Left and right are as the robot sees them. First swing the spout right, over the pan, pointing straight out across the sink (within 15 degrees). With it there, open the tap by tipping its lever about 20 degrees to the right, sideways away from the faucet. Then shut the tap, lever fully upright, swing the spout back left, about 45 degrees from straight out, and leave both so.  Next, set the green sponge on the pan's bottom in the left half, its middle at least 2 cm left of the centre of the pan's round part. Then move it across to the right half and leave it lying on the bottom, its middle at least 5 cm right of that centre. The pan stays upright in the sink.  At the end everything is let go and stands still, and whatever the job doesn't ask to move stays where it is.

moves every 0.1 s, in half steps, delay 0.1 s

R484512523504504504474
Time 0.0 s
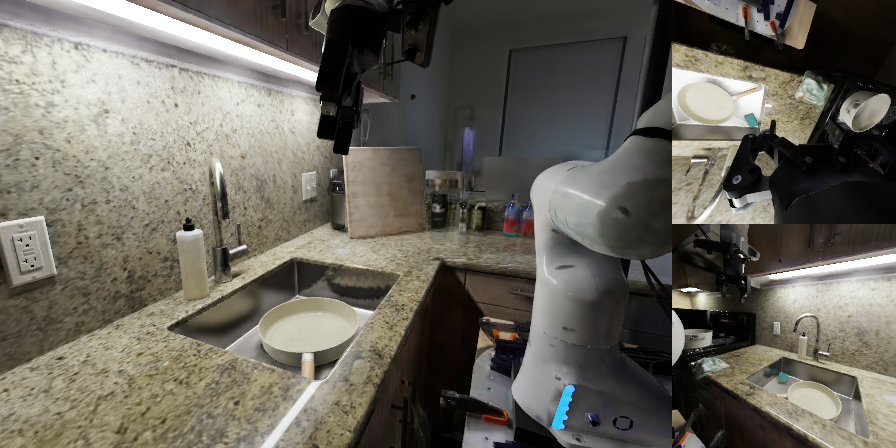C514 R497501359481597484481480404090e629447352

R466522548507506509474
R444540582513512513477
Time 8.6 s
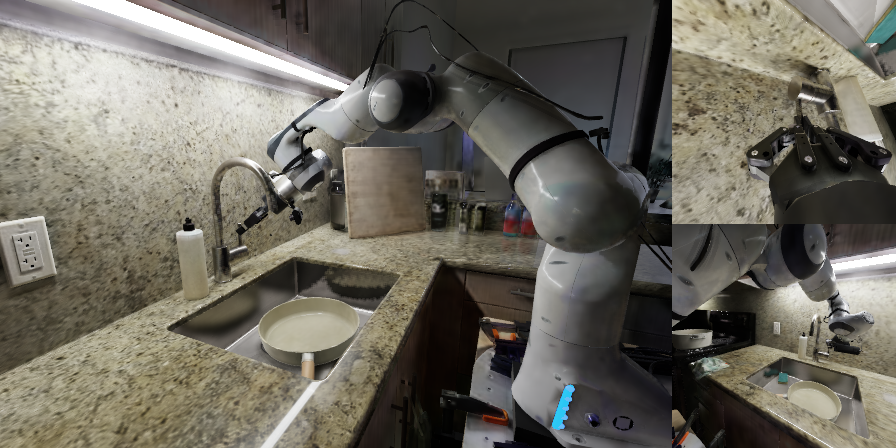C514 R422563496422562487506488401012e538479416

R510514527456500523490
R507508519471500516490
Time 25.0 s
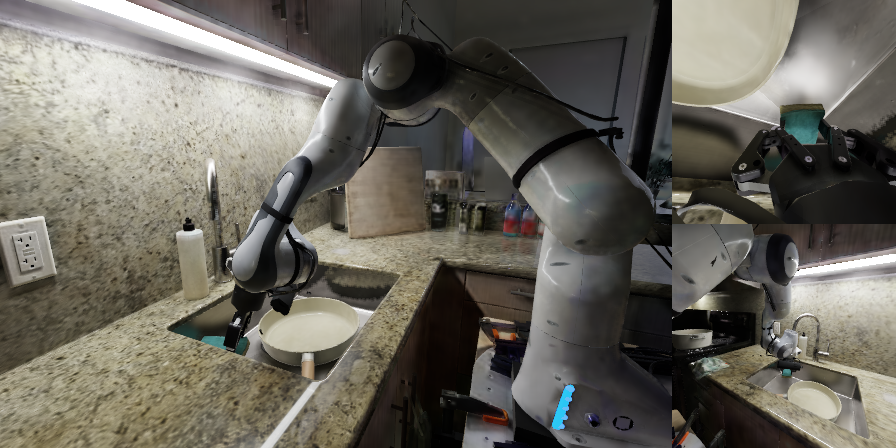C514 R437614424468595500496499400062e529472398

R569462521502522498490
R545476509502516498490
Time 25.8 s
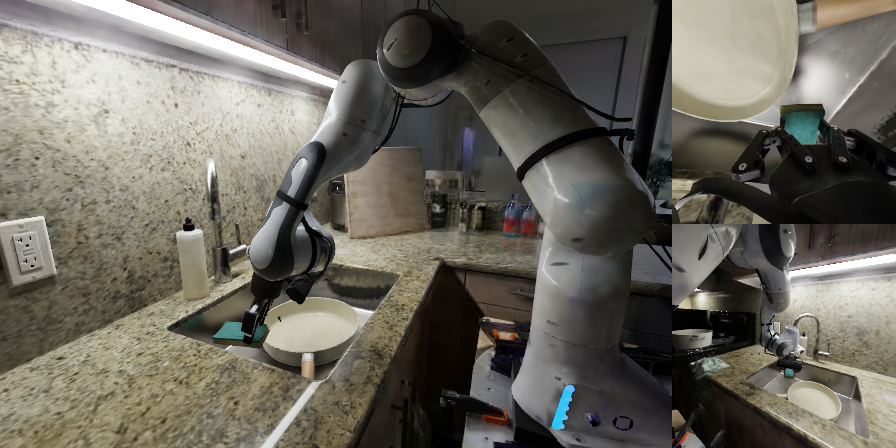C514 R447610428469595504485499401062e534465396

R504492500
hold
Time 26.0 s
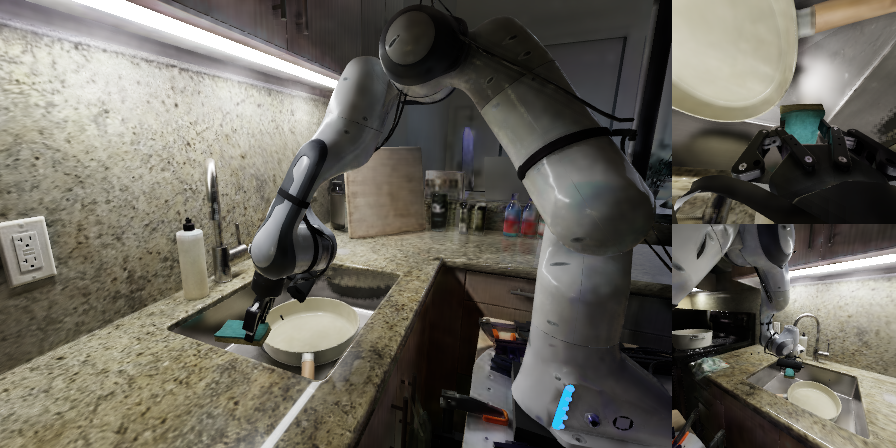C514 R447608428470595505484500401062e535464396

hold
R498504500
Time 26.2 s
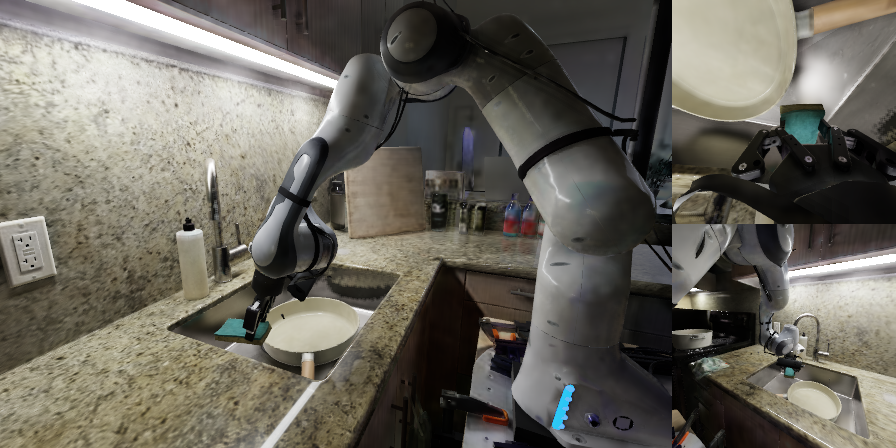C514 R448608428470595505484500401062e535464395

R498504500
R498504502
R498504502
R498504502
R498504500
R498504500
R498504500
R498504500
R498504500
R498504500
hold
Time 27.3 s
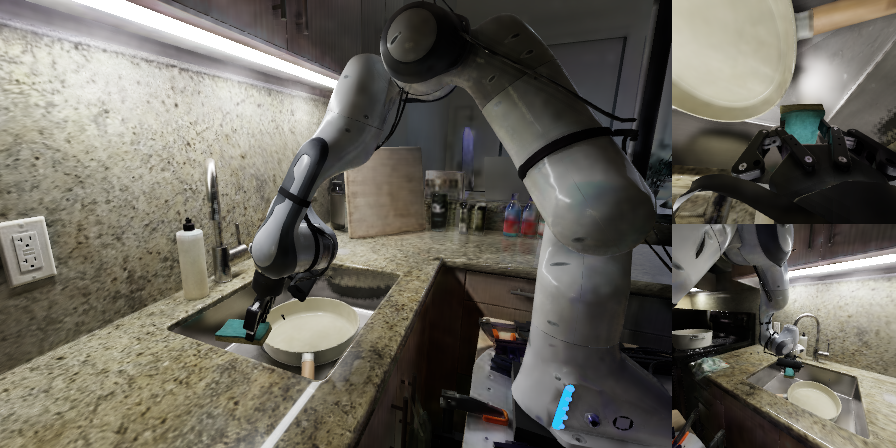C514 R448608427470595505484500401062e535464395

hold
R496500502
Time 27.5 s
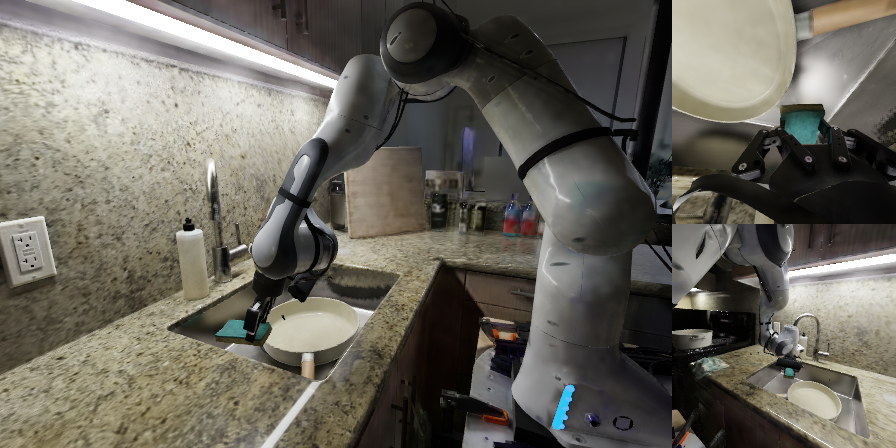C514 R448608427470595505484500401062e535464395

R496498502
R496498502
R523500520502506500490
R549502538502512500490
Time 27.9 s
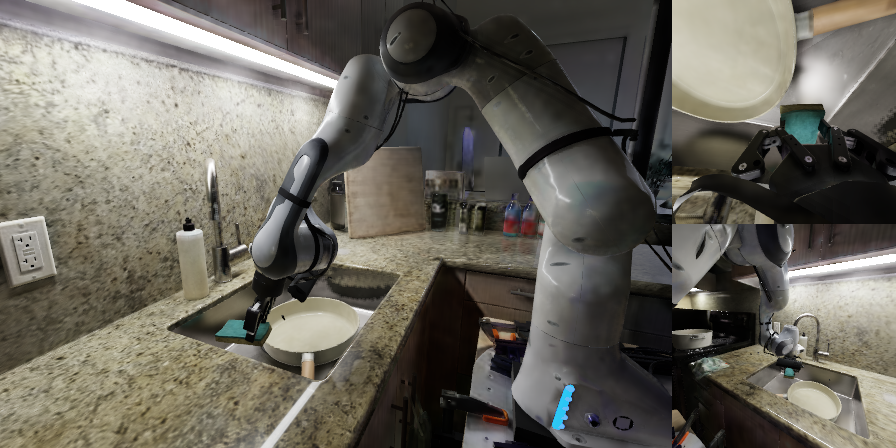C514 R448608428470595505484500401062e535464395

R590504563500522500490
R622504579500530500490
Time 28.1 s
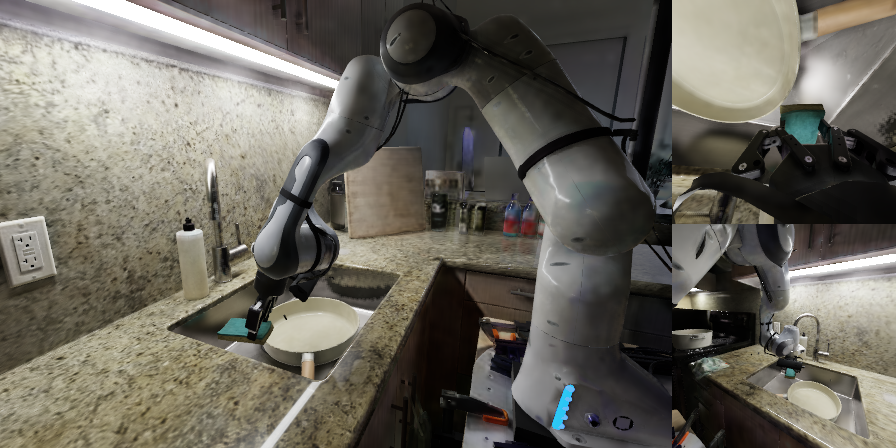C514 R450609430470595507482501402062e535464396

R642504585498534500490
R648498581498536500490
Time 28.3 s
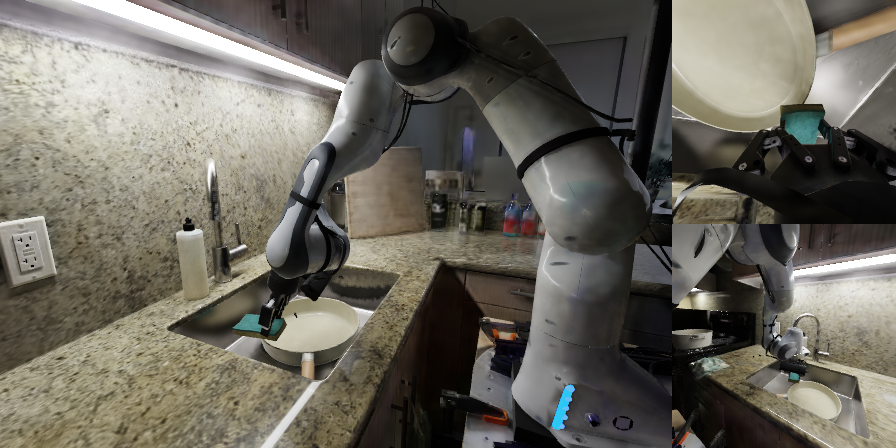C514 R458610438470595510474502403062e538464399

R630512562498530500490
R609528546498524500490
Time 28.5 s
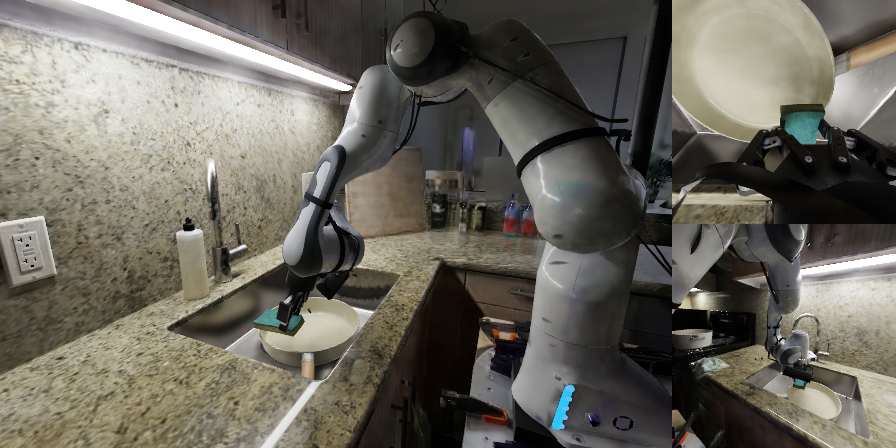C514 R468612446471595512465501406062e541463404

R571554521498514500490
R538580505498508502490
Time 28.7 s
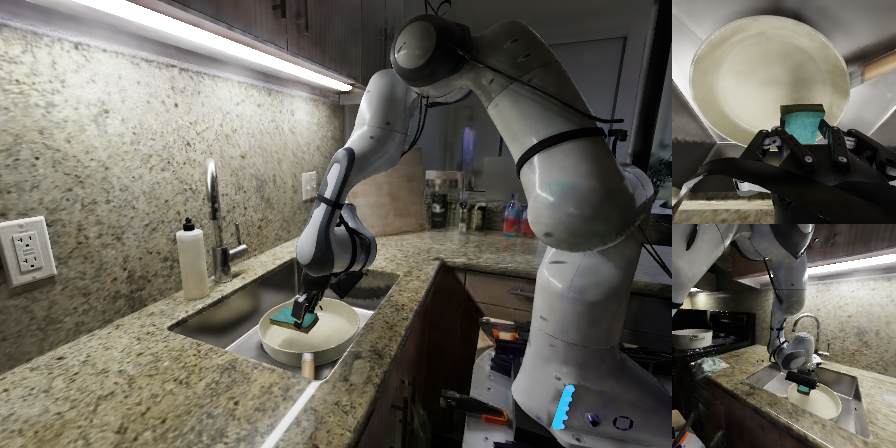C514 R476614450473595514459502409062e544464407

R515582493
R501578492
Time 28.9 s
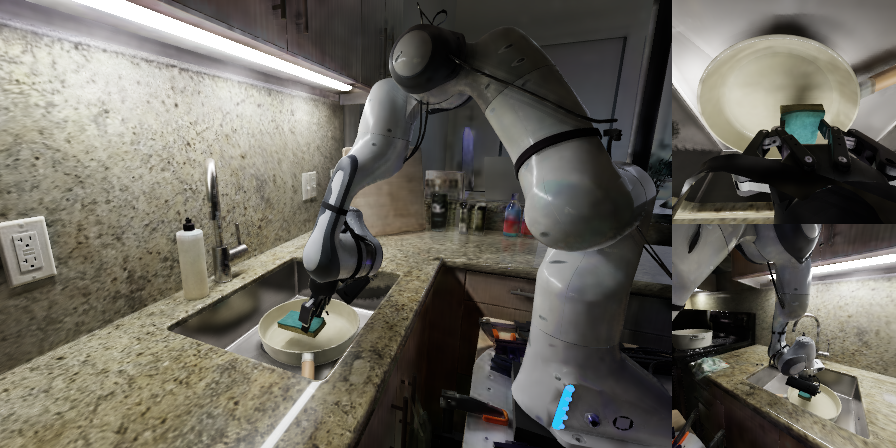C514 R480619451473595514457501410061e544467410

R494562498
R492548503
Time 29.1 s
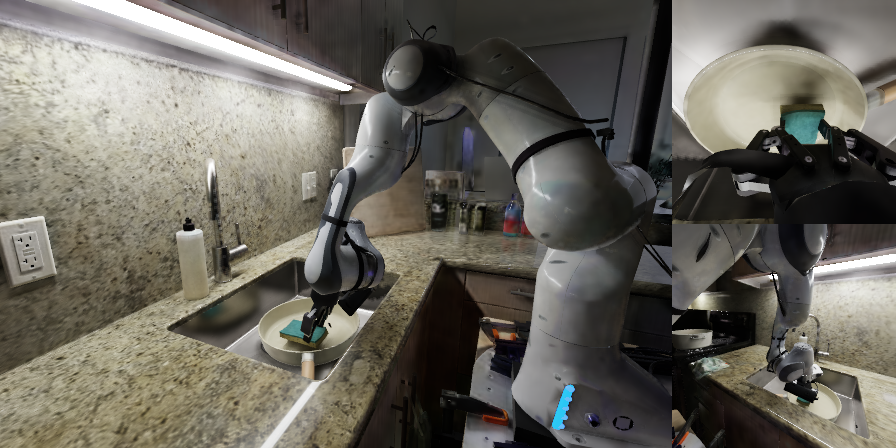C514 R481625450473595514456501410061e542471413

R492528505500498502518
R494514504500498502518
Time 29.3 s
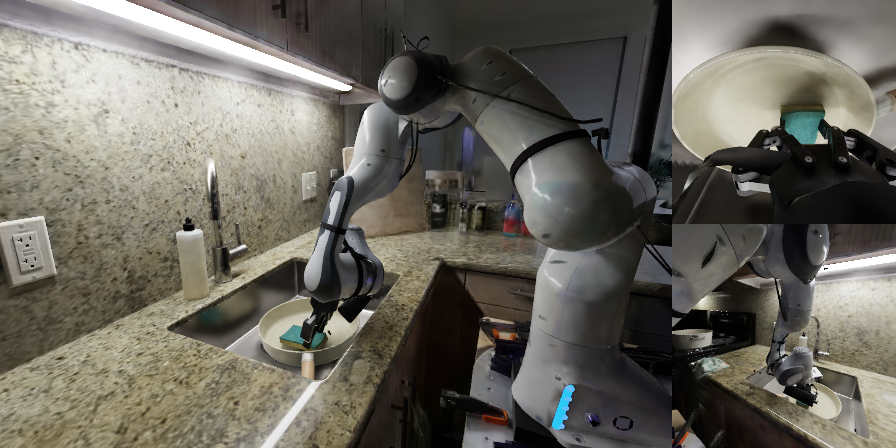C514 R481629450473595514456501410061e541474415

R494504504500498502519
R496498502500498502512
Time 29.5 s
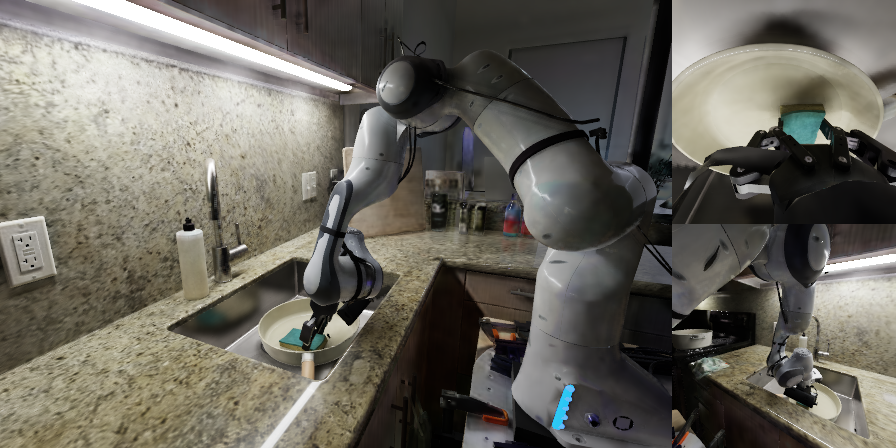C514 R480630450473595514456501410072e540476416

hold
hold
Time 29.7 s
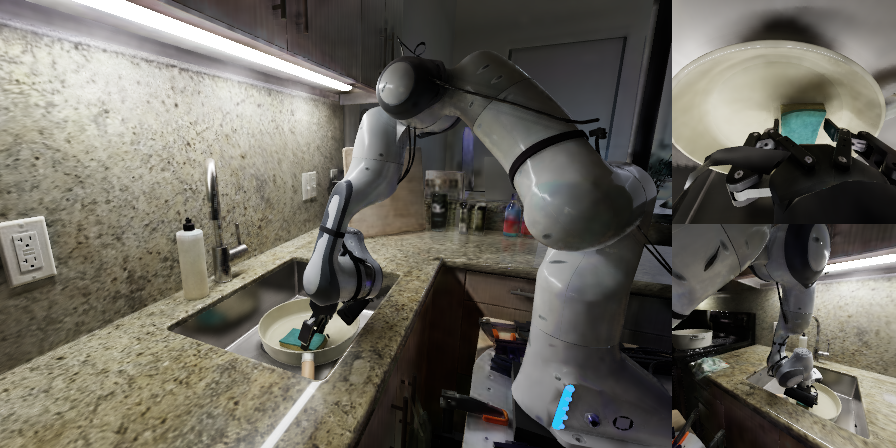C514 R480630450473595514456501410080e540476416

hold
hold
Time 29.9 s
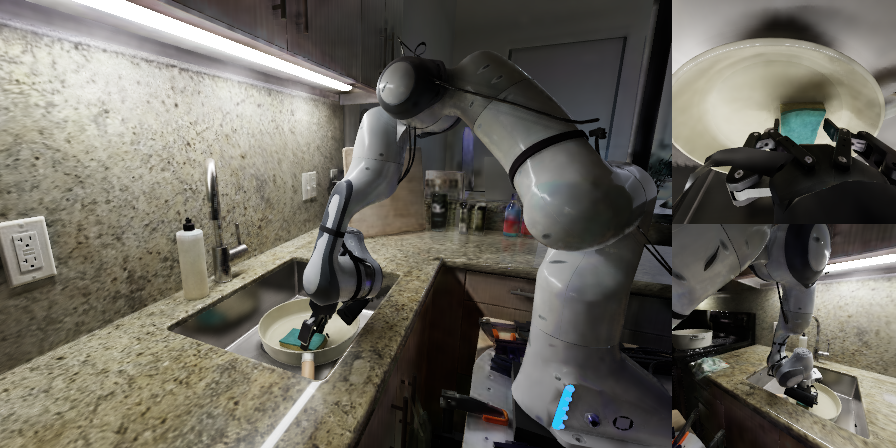C514 R480630450472595514457501410079e540476416

hold
hold
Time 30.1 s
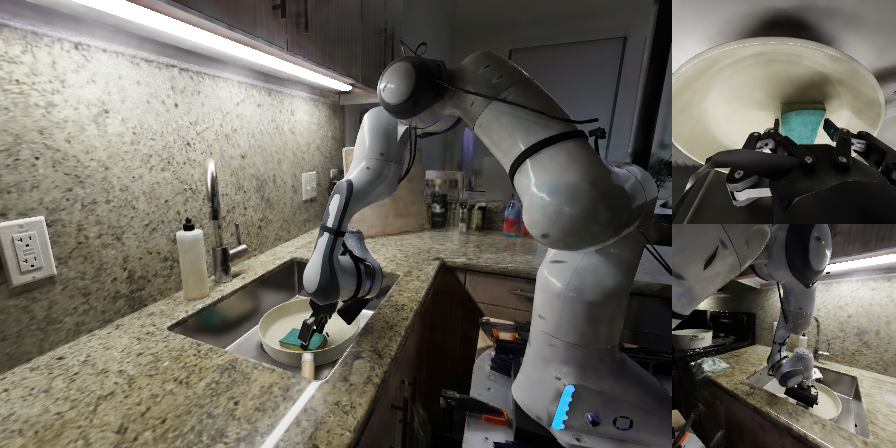C514 R480630450472595514457501410079e541476416

hold
hold
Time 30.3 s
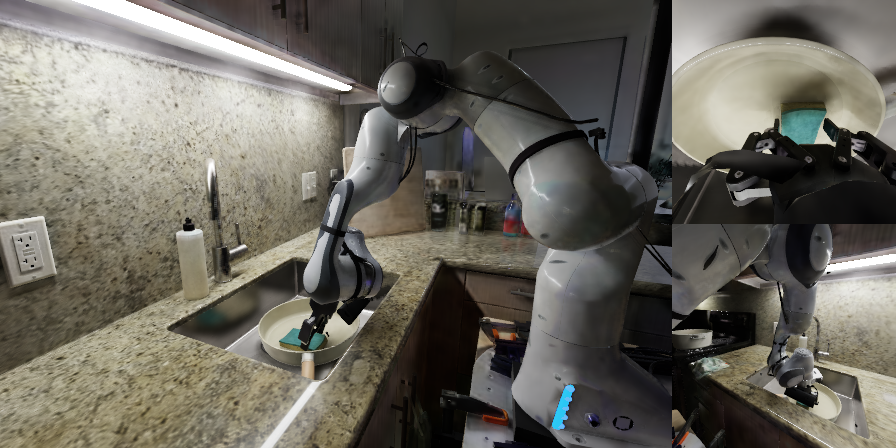C514 R480630450472595514457500410079e541476416

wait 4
R487500507
R473500514
R462502519
R456506519
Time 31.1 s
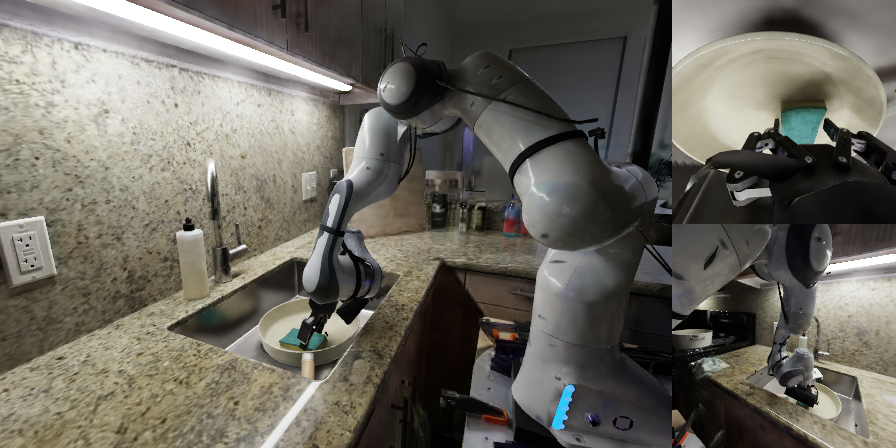C514 R478629451471595514457501410079e541476416

R473510514
R489514511496500496500
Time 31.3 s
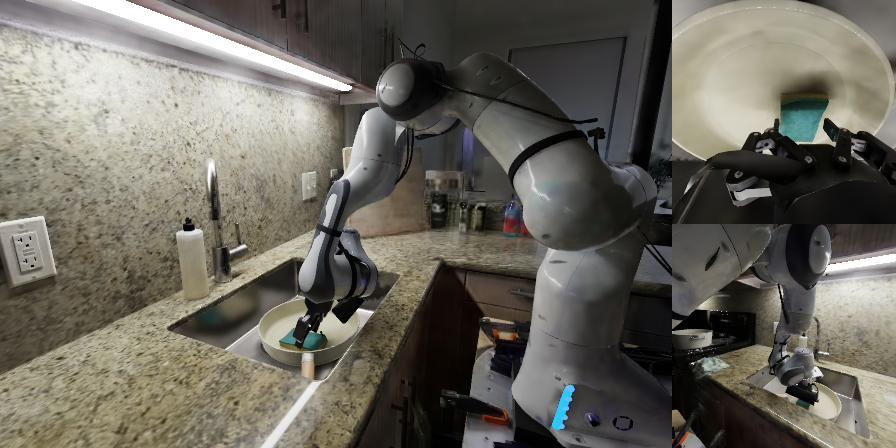C514 R475629452470594515458501409079e540477416

R506516523496502494500
R516516533496502494500
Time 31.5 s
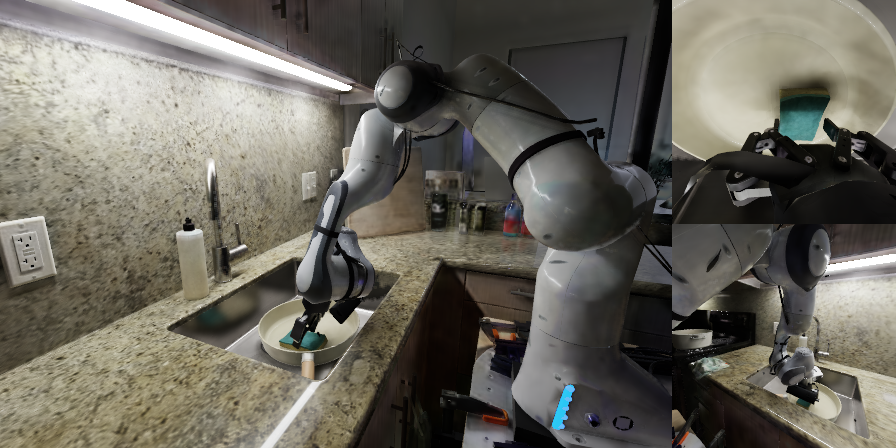C514 R474630453470594515458501409079e539478416

R524512550496502496500
R527510562
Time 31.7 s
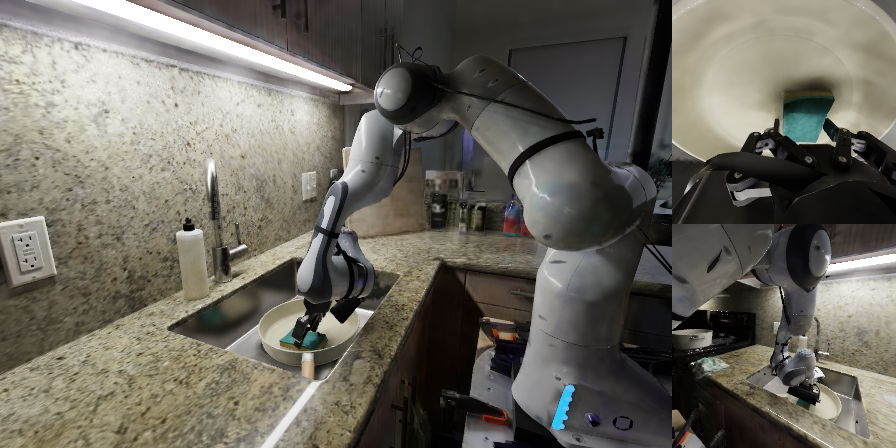C514 R475630455471594515457501410079e540478417

R535508573
R536506579
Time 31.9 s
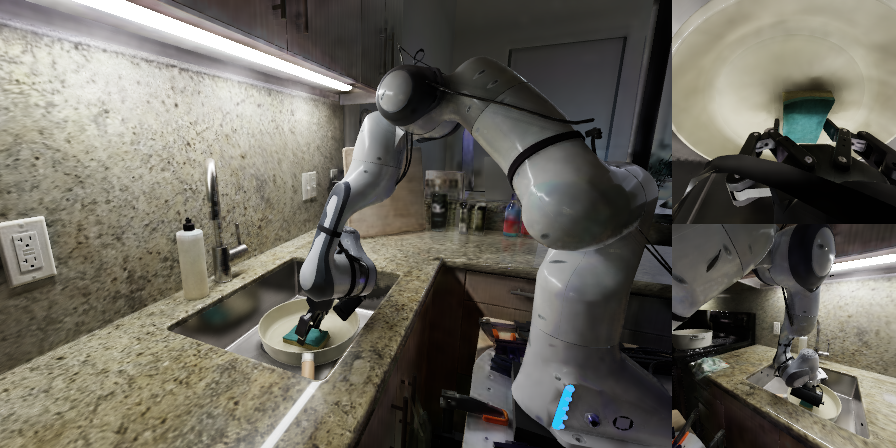C514 R477631459471594516457501410079e542479419

R534506579
R532506577
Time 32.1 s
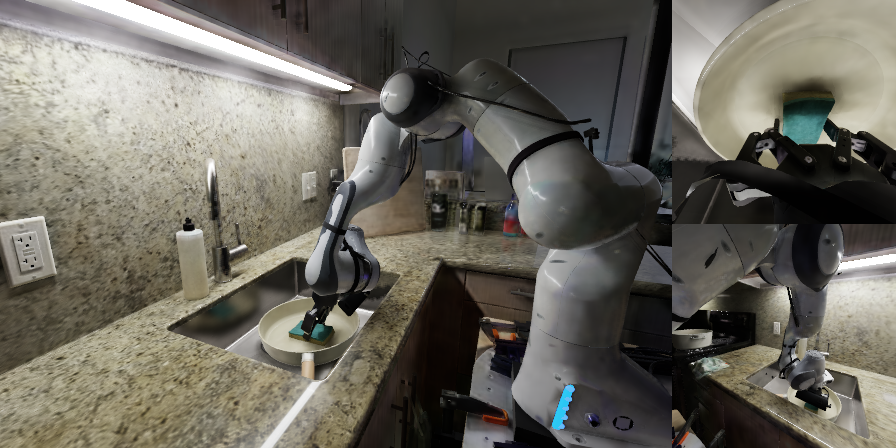C514 R481631465471594516456502410079e544479422

R525506564494498498500
R518506553494498498500
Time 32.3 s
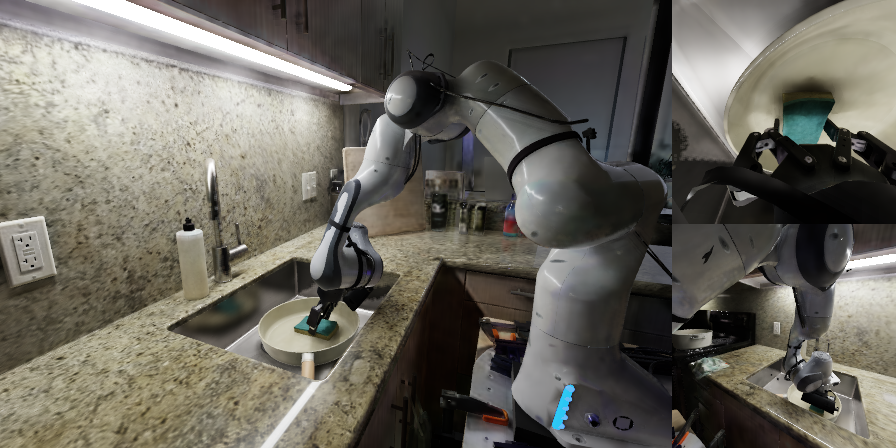C514 R484631471472595516456502410079e547480424

R508506531
R499504514
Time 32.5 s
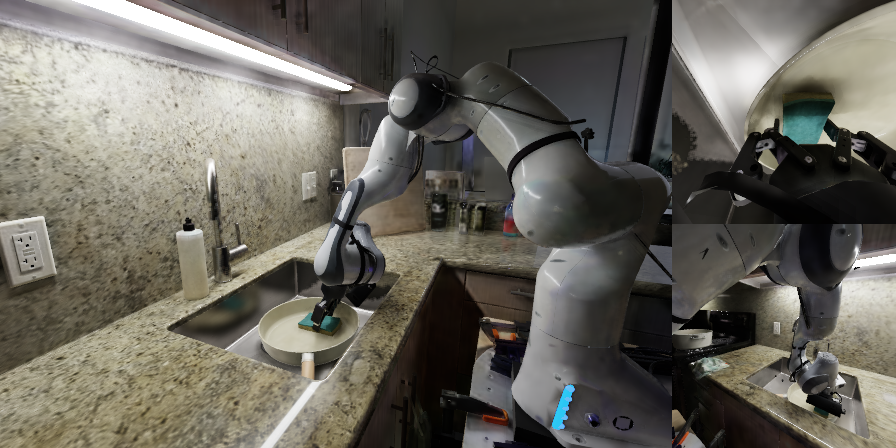C514 R486631476472595516456502410079e549480426

R494506504
R496506502
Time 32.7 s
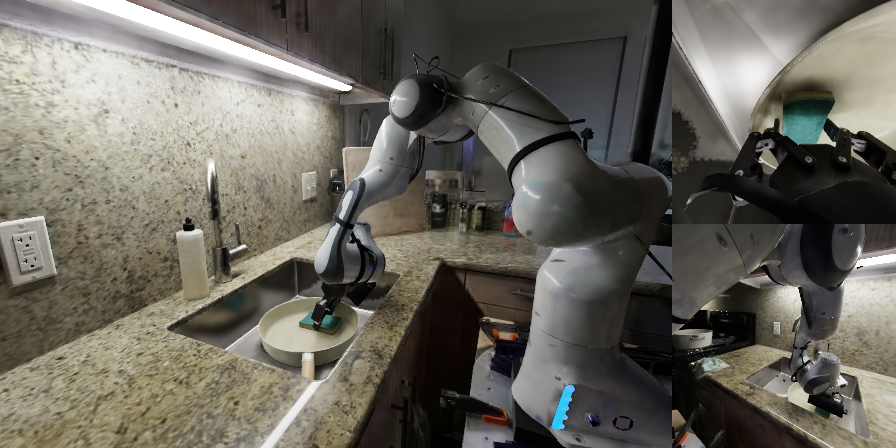C514 R486630476472595516456502410079e550480426

R498490500
R496470498
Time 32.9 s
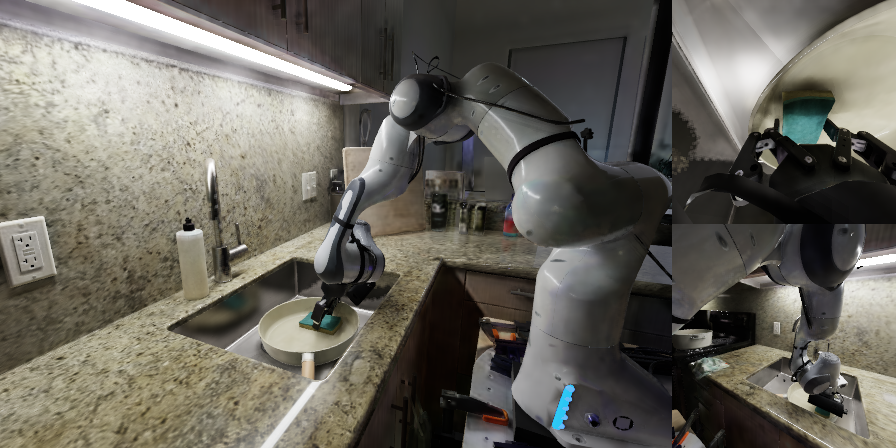C514 R486630476472595515457502410079e550480426

R499428490496498498510
R501386480496498498510
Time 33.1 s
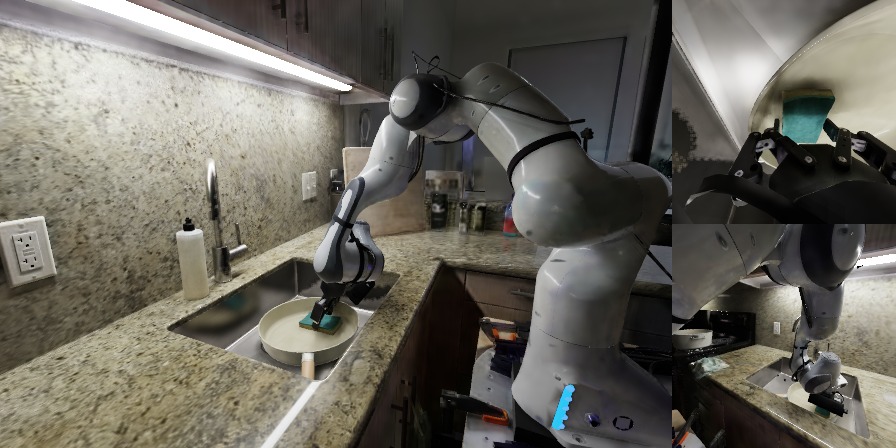C514 R485630477472595515457501410080e550480426

R507350464496500498508
R518328447
